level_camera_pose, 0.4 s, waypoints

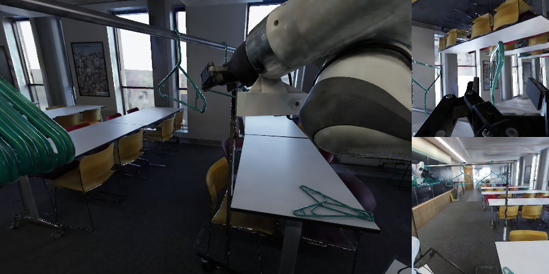R 28 34 491, -42 38 83, -90 -4 -43, 62. Camera 749, 0 30 95, 100 -1 0
R507509373458538583410496457062

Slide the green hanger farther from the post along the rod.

R506507373459539583410495457062
